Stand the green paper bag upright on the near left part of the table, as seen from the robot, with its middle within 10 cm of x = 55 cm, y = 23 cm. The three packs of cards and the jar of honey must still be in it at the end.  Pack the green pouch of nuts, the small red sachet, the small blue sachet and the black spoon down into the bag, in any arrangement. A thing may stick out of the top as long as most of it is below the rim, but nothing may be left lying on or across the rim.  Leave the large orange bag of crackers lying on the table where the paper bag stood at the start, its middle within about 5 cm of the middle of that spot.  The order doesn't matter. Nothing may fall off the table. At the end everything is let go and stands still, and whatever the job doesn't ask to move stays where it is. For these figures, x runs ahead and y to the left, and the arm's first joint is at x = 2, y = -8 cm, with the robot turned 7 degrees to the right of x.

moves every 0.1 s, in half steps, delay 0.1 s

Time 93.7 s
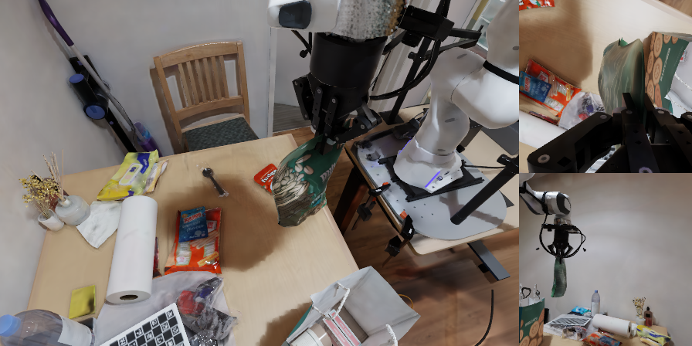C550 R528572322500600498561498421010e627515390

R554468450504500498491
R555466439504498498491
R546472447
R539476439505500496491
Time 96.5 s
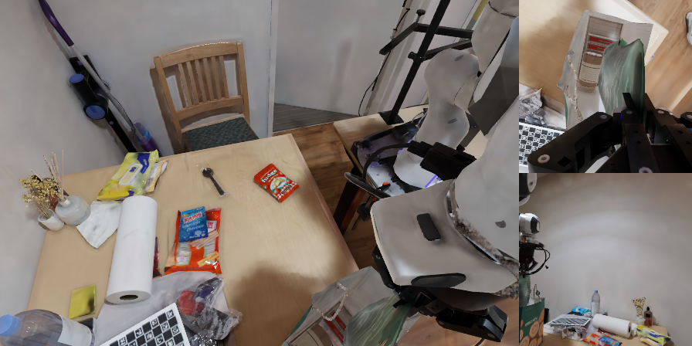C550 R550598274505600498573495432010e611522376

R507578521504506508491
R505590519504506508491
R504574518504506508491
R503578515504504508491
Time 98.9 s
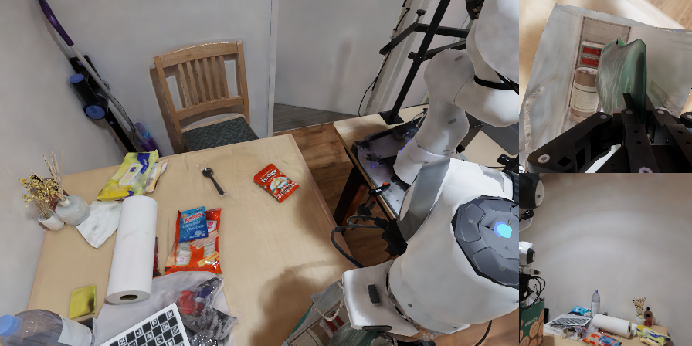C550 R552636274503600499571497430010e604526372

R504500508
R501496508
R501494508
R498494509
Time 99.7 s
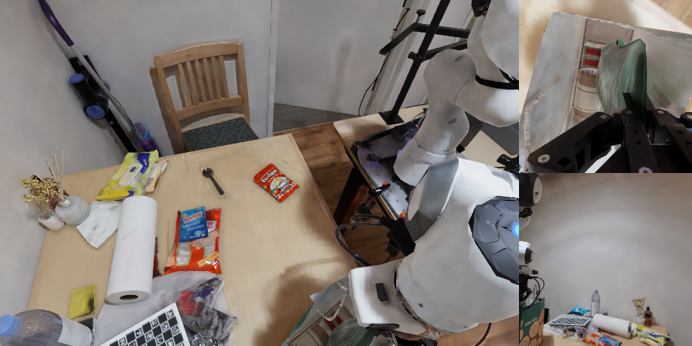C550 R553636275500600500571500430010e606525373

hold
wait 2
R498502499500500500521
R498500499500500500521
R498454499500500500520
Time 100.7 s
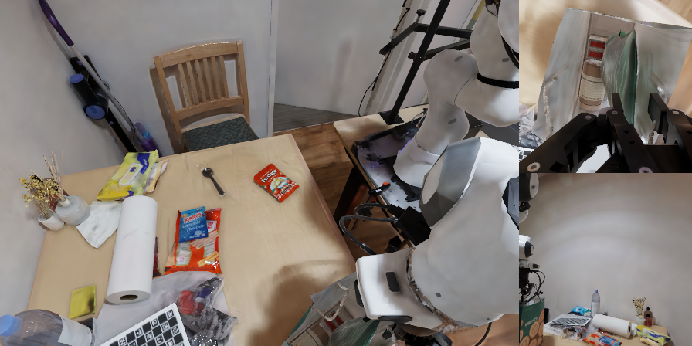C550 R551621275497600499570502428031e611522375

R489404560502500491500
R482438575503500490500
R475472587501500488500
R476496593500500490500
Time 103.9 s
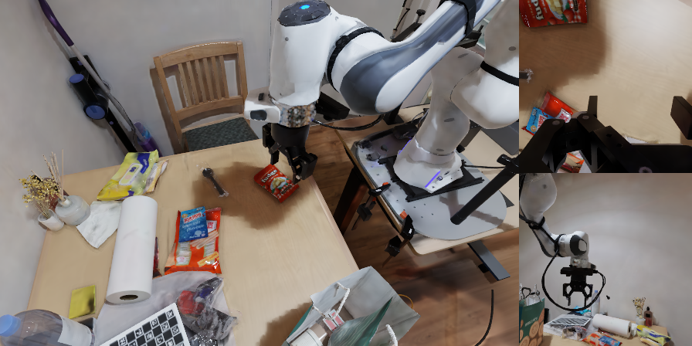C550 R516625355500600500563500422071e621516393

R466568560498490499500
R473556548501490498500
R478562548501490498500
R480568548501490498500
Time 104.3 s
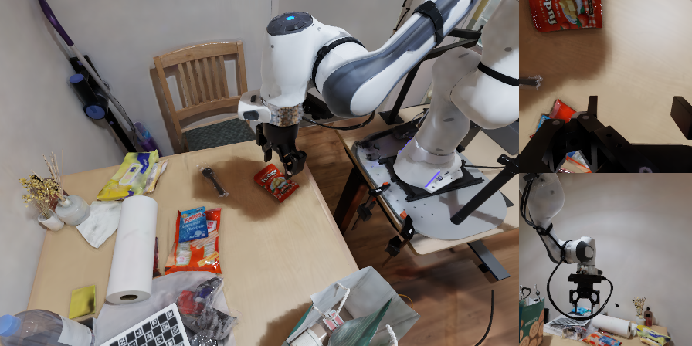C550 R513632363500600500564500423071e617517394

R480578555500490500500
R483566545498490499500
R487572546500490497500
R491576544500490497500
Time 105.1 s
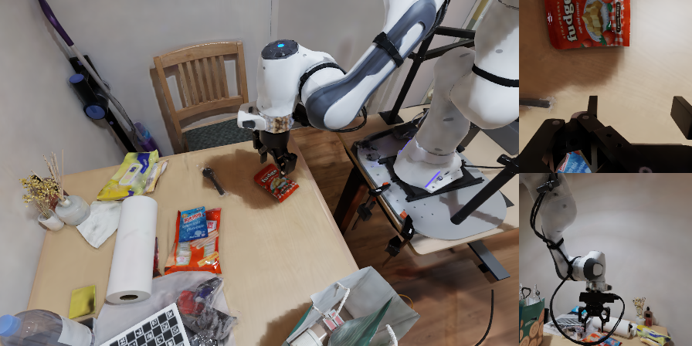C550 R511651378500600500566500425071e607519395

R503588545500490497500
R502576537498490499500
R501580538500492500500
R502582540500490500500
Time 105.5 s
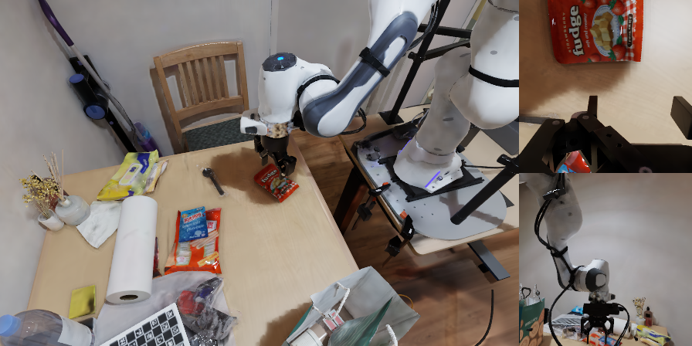C550 R512659383500600500567500426071e603521396

R504586544501490498500
R503572535500492497500
R503568532500492497500
R499560527498492499500
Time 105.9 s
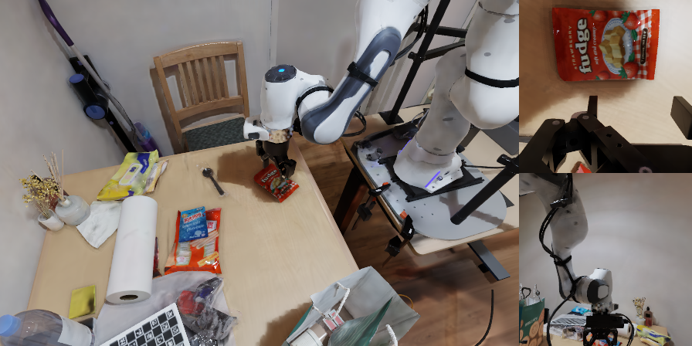C550 R513670390500600500568500427071e597524397

R499554524498492499500
R501550521500492500500
R501544518500492500500
R501540516500492497500
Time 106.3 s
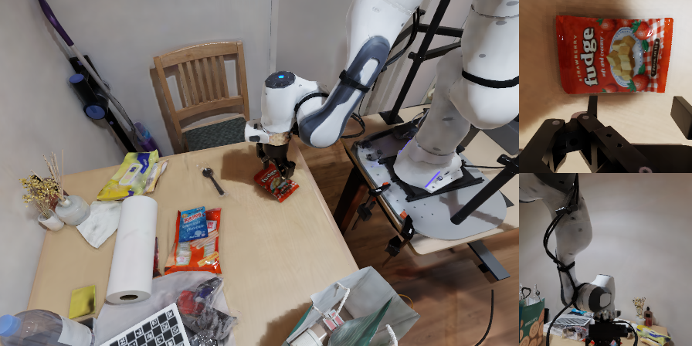C550 R513675393500600500569500427071e593526398

R502536514500492497500
R500534513500492497500
R497532513500494500500
R497532513500494500500
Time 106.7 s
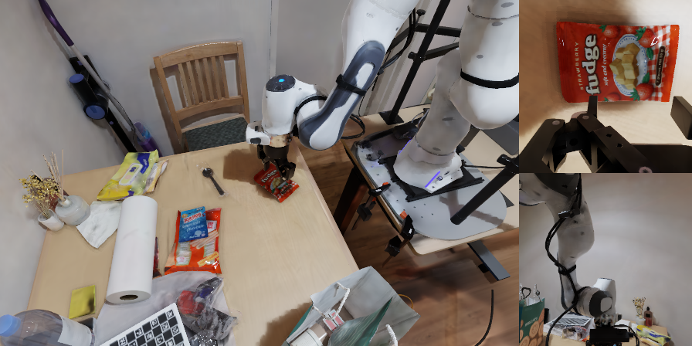C550 R514678394500600500569500428071e591527398

R497528510498494499500
R499524507498494499500
R499520504498494499500
R499518502498494499500
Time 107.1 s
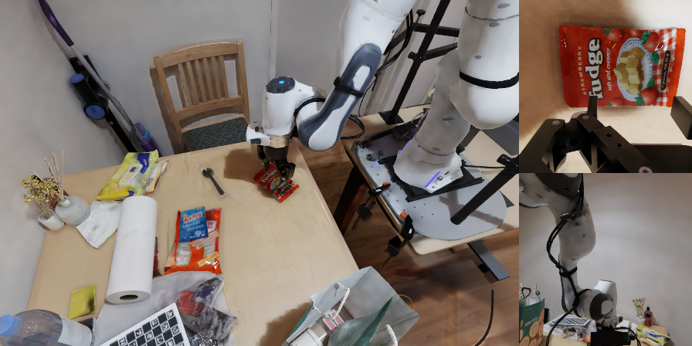C550 R514680396500600500569500428071e590528399

R499516502498494499500
R500516500498494499500
R498514499
R497512498
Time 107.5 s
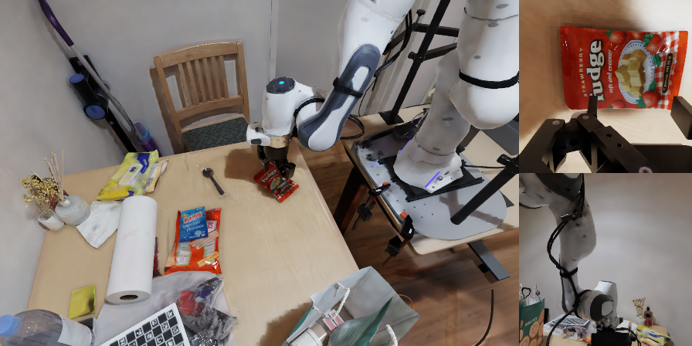C550 R514681396500600500570500429071e589528399

R495506496
R494502495
R492498497
R494498498
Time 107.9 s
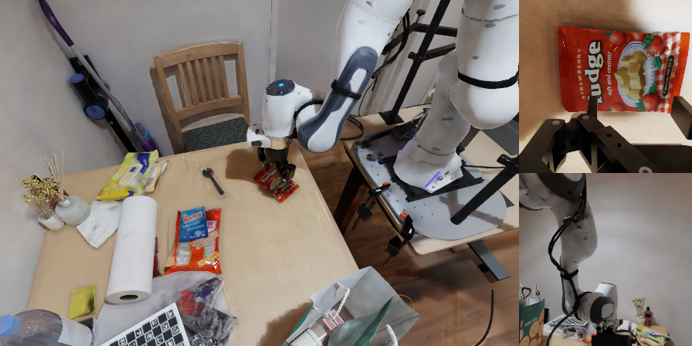C550 R514682396500600499571499430071e588529400

hold
hold
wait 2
R503530502501504498500
R501562506501508498500
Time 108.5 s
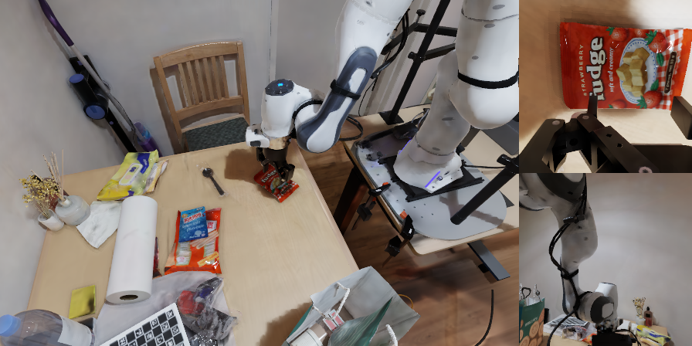C550 R513682396500600499571499430071e587530400

R499586507501512498500
R497586508502512501500
R494576508502508501500
R491552508502506501500
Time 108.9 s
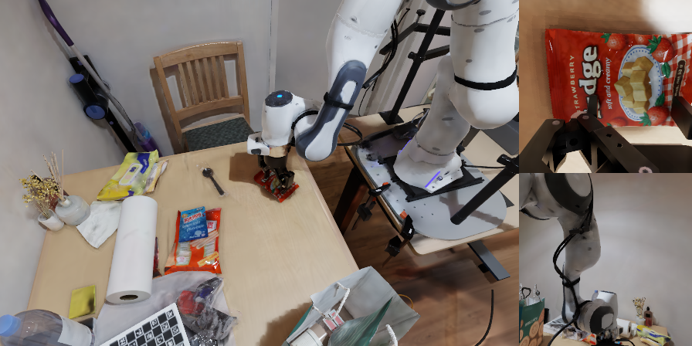C550 R514692396501600499569498428071e581534400

R491534508
R494526524503516500500
R498524539503526500500
R498526567503532500500
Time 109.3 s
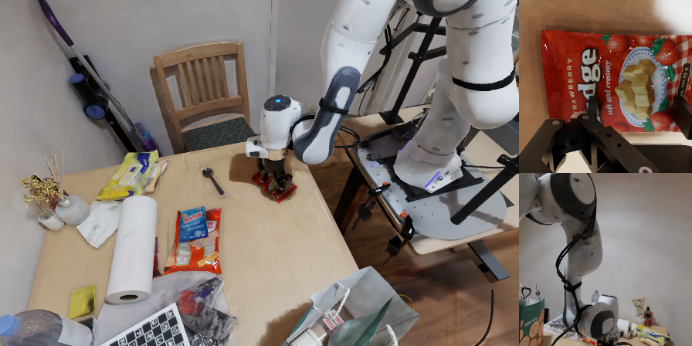C550 R512694397500600499566499425071e579536401

R501526590503534500500
R502528605501532498500
R505528582501526498500
R506530581500524497500
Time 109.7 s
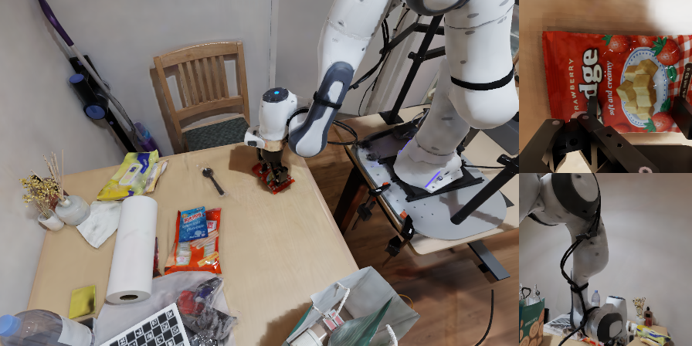C550 R511694409499600499556500417071e578537405

R507530582501524496500
R507532592501526496500
R511532574501522496500
R513532578499522494500
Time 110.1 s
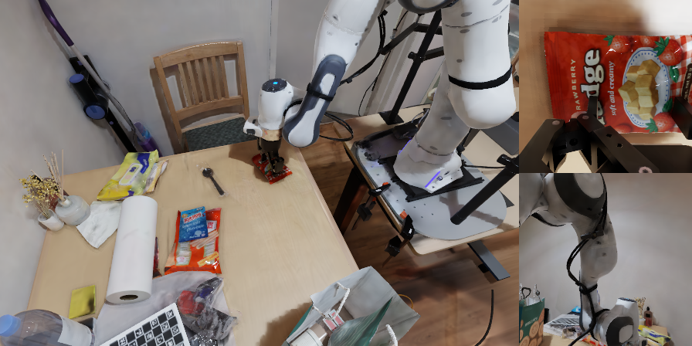C550 R509694421498600499547500412071e578538409

R515534582499524494500
R513534594501526493500
R515534575501520493500
R516534578499520492500
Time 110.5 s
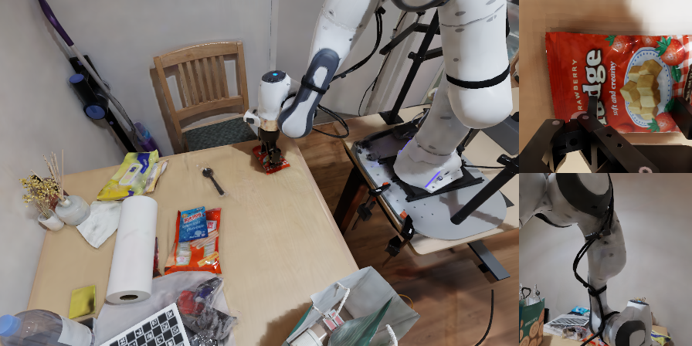C550 R508694431497600500539501408071e577539413

R517536576499522492500
R516536581499522492500
R517536576499520492500
R517534566497518490500
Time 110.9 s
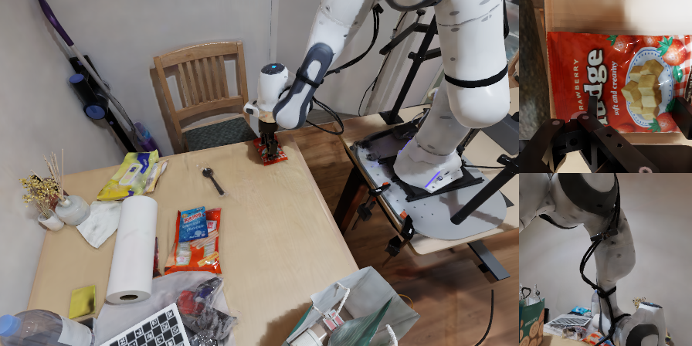C550 R508694443497600500529501404071e577540418

R518534555497518490500
R518534545499516492500
R517534536499514492500
R518534529499512492500
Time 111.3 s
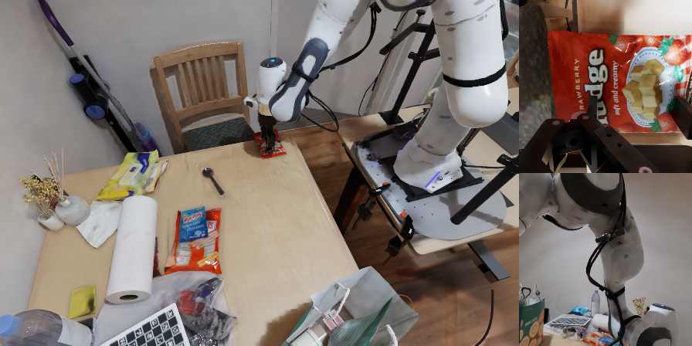C550 R507694449497600500523501403071e577541420

R518534526499512492500
R518534526499512492500
R519534528498512493500
R520534526498512493500
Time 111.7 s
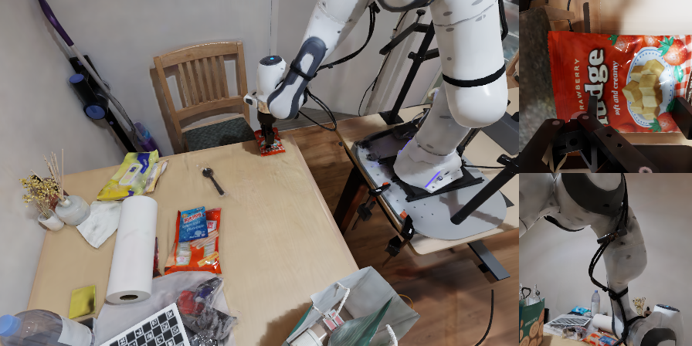C550 R507694453497600500520501402071e577542421

R521534519499510492500
R521534512499508492500
R521534506499508492500
R521534506499508492500
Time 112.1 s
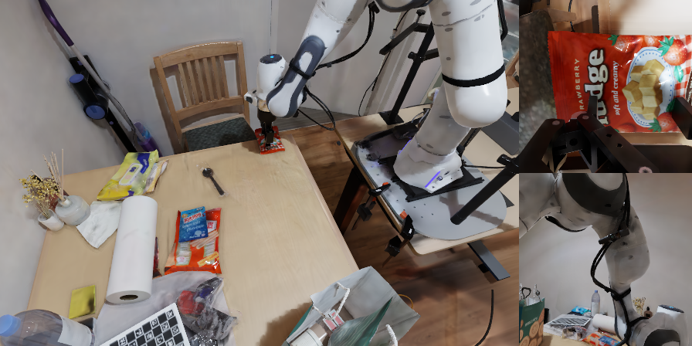C550 R507694454497600500518501402071e577542422

R500500500500500500500
hold
R501498498
R504500498
R504500498
R504500498
R504500498
R504500498
R504500498
R504500498
R504500498
R504500498
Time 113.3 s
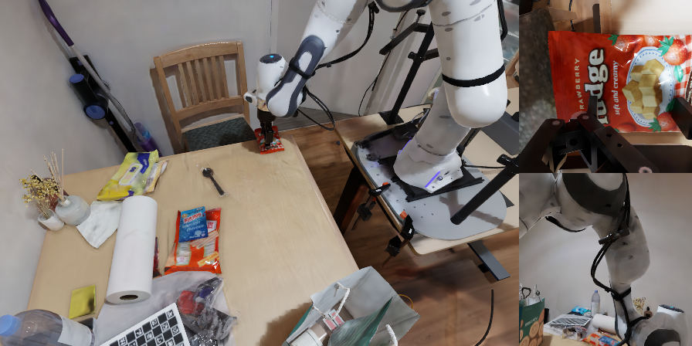C550 R507694454497600500519501402071e577542422

R504500498
R504500498
R504500498
R504500498
R504500498
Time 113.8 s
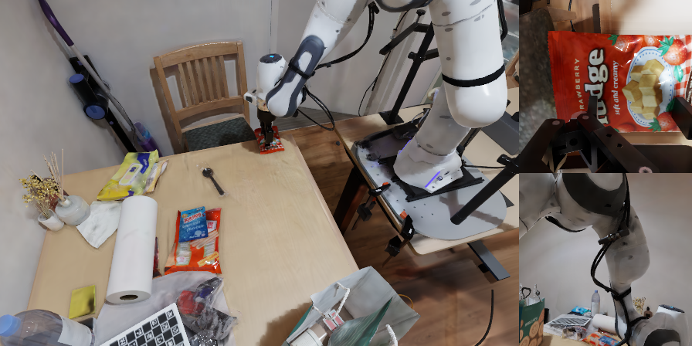C550 R507694454497600500519501402071e577542422

R504500498
R504500498
hold
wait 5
R501492511485504493518
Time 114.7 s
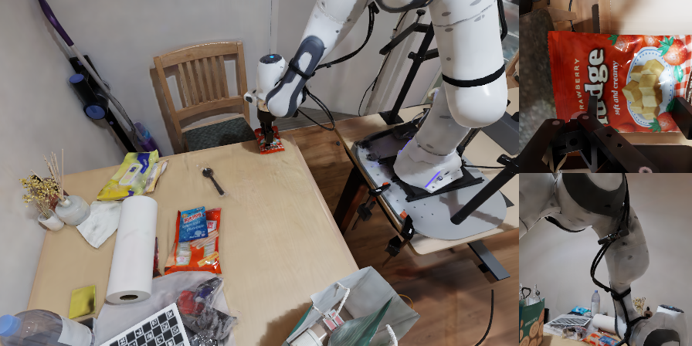C550 R507694454497600500519501402071e577542422

R500482520470508487518
R501482551460506487514
R493482584456504491505
R487490591461502498500
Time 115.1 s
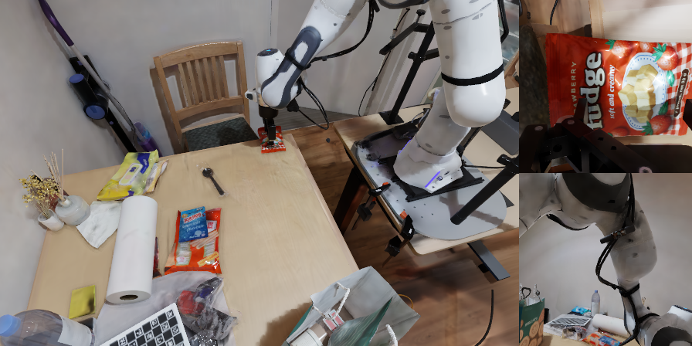C550 R511693456505599487515487402088e578543427

R477510581456502498500
R465528564451500498500
R458542541447500497500
R454550530444500497500
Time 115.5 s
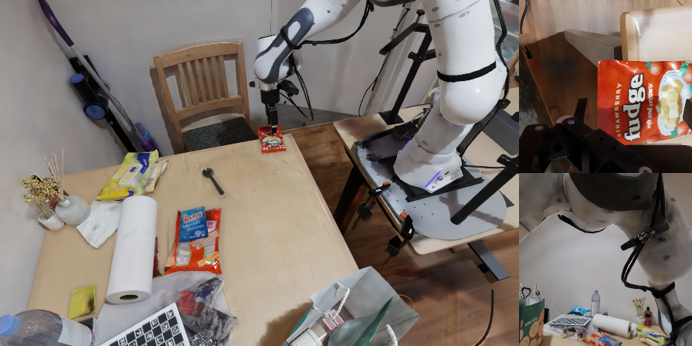C550 R514692467509592463512462408088e580551441

R458548515444500497500
R460540509443502499500
R464526505443502499487
R466514504444504497487
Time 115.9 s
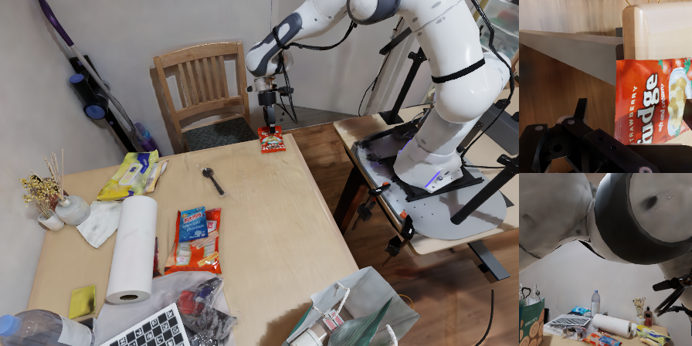C550 R513697465513579441510439421087e578564451

R468502508457504500475
R470494512473504502485
R475486513485504503460
R480474510492502504460
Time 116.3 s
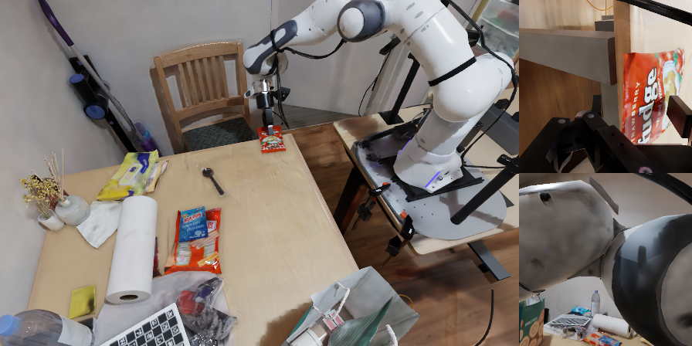C550 R512697463515565425508424435062e578578457

R483468509498502503460
R488466509499504502460
R494462508502504501460
R497456508504504501467
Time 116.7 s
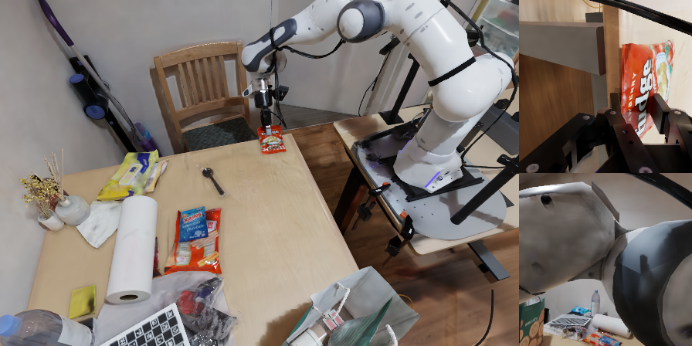C550 R510693461515563424510422438026e578577456

R502432501520504503474
R506412495536506505478
R510392480549506508480
R519378466558506507482
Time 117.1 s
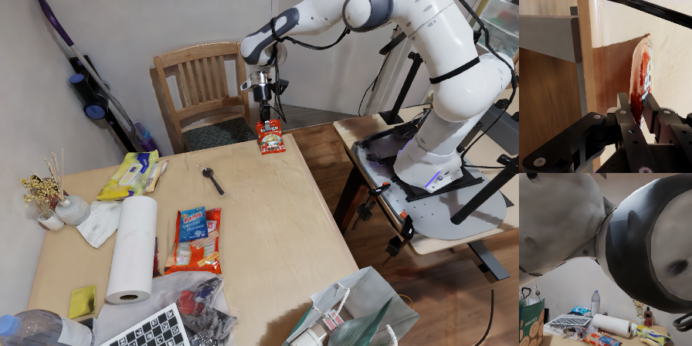C550 R508683460512569429512428432016e580564451

R527372455561506507484
R535372451564504506488
R542374452562504505490
R542374456562504508490
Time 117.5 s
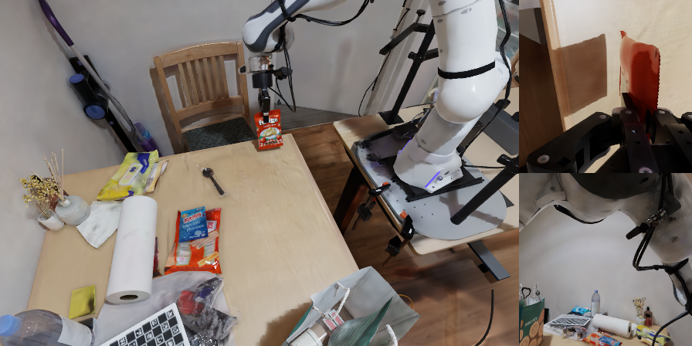C550 R507667452509584446514445418011e587542438

R536410477546506506490
R528446496532506505490
R519478515520506503490
R508500529513506503490
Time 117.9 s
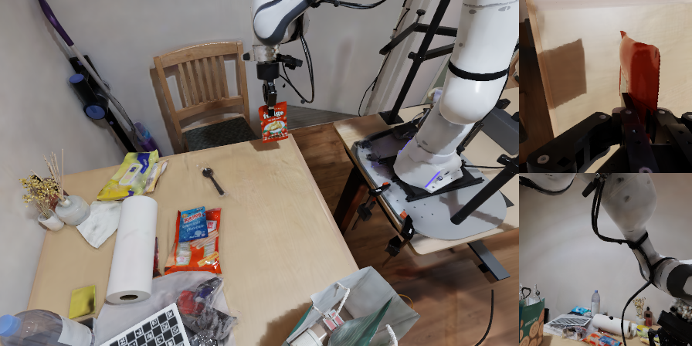C550 R512652444508592462516462409011e597527424

R500506533512506501490
R494502531510504503490
R492498524509504502490
R492496514506502502490
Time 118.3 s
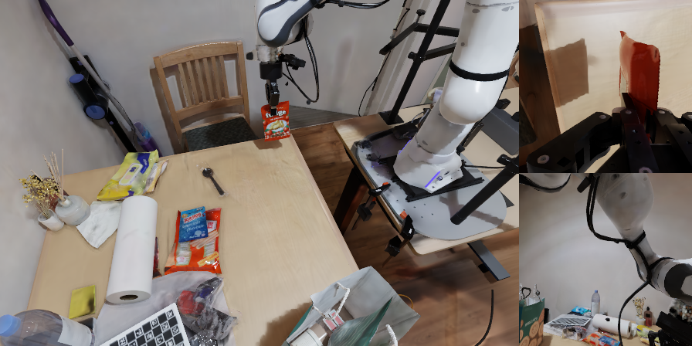C550 R513654446507594465514465408011e598526423

R494496505
R494494501
R497494498
R497494498
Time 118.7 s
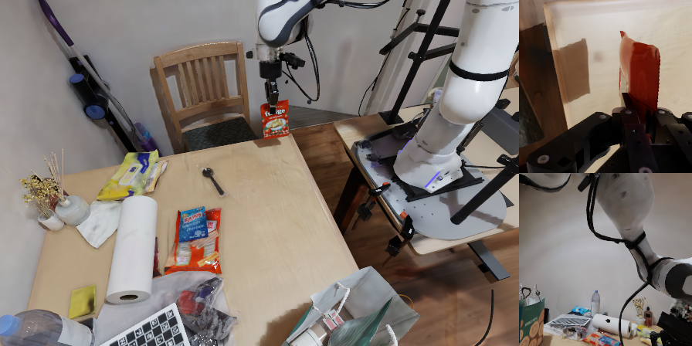C550 R512654448506594467514467407011e598526423

R497496498
hold
hold
hold
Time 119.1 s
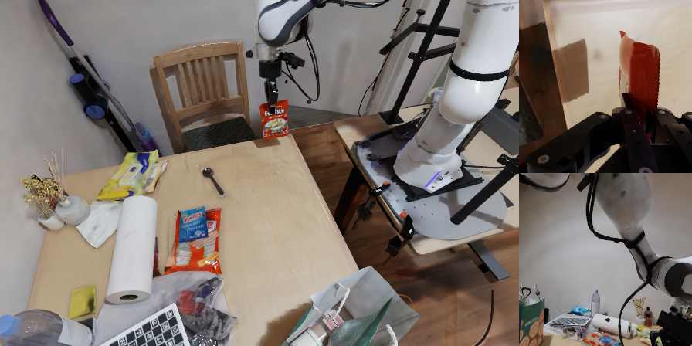C550 R512653447506594467514467407011e599526422

hold
R498486480
R493470459502498501490
R491456440504498501490
R494448429
R498432405507496501490
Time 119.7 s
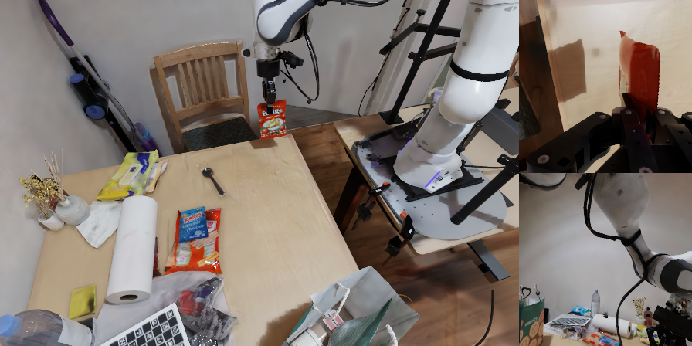C550 R509649442504595469515469406011e601524419

R500420386507494501490
R502408370507492501490
R504402364508492499490
R506400365508494499490
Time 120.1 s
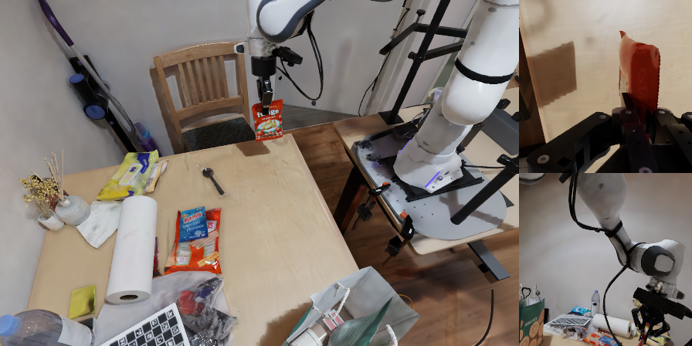C550 R505638428504596473518472406011e605521412

R505402370508494499490
R504406374508494499490
R501408374508492499490
R497408376508492499490
